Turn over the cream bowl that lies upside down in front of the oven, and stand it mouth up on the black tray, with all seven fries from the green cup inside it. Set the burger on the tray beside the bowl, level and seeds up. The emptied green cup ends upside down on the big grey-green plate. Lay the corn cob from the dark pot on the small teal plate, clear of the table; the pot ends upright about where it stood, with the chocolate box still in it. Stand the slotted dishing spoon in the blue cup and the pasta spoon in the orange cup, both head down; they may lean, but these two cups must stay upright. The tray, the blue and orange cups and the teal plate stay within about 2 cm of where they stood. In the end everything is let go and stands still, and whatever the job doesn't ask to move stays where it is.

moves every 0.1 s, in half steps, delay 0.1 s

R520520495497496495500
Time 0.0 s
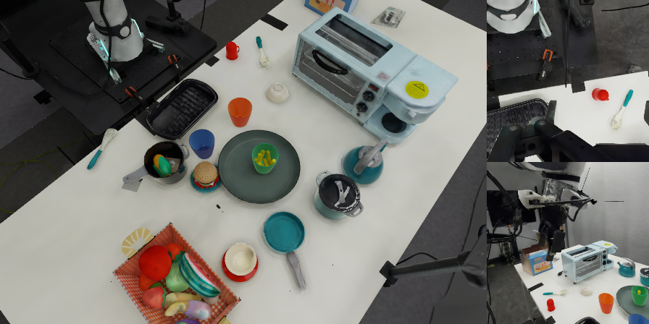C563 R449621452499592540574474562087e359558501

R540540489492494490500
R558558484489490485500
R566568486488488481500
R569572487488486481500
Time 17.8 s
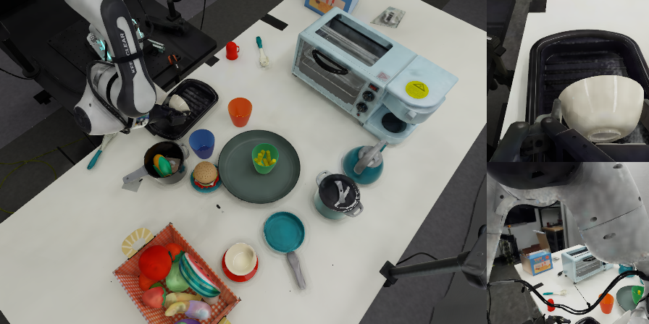C563 R450711409552561559575500434079e416567431

R502502500500500502509
R502500500
R500494498
R501490496
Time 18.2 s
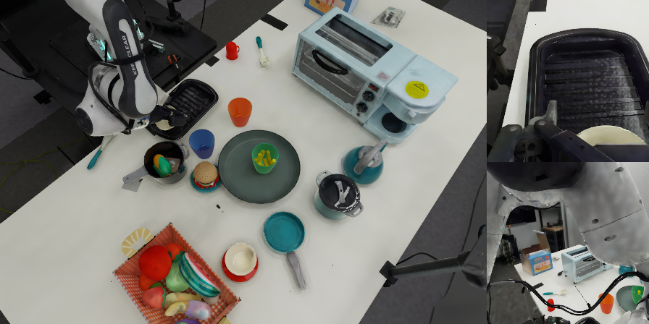C563 R450712410552561560575501434088e417568431

R501488496
R500486498
R500484500
R500484500
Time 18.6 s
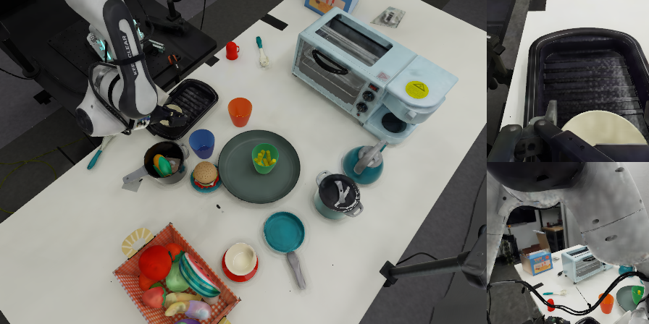C563 R450712409552561560575500434088e417568431

R500482500
R500480500
R500468500
R500456500
R500436500
R501418502
R506412501494500507500
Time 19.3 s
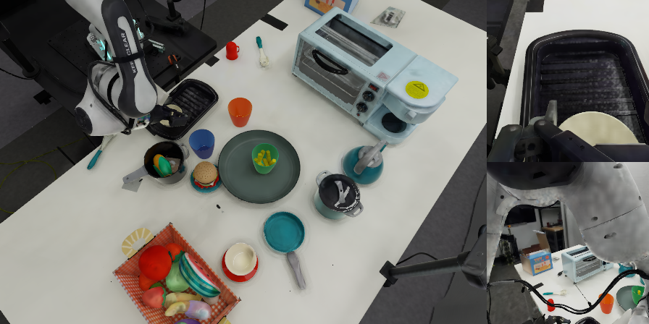C563 R451709407553562559575499434088e415566433

R510410501489500510500
R526422496480500515500
R537438491470500521500
R551456486462500528500
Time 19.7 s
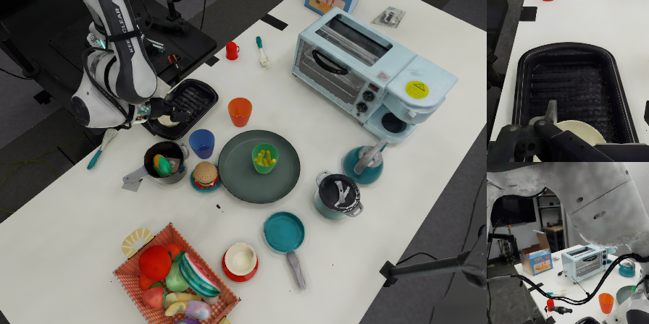C563 R455700403550568554575496434088e412561440

R562466483457498532500
R567472480452498533500
R568474476450498533500
R567474474451498531500
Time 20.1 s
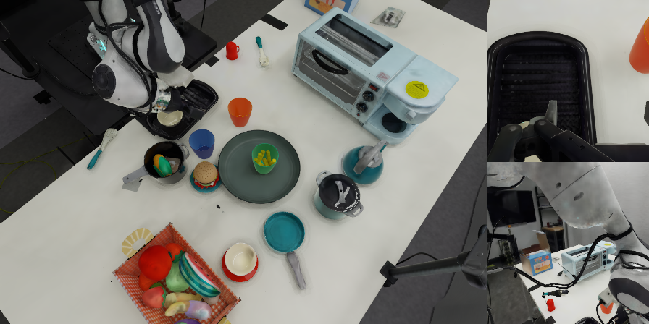C563 R467699398538585538578493437088e412556449

R564474469451498531500
R564474467451498529500
R565474463451498529500
R570474458451498529500
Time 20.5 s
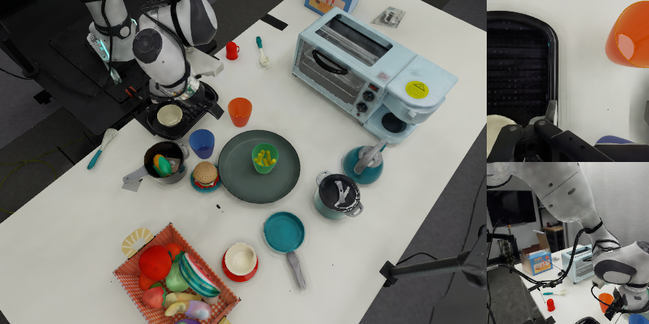C563 R476698393525595519581491442088e414555453

R575474455451498529500
R578478452452500527500
R579482448452500527500
R578486444451500529500
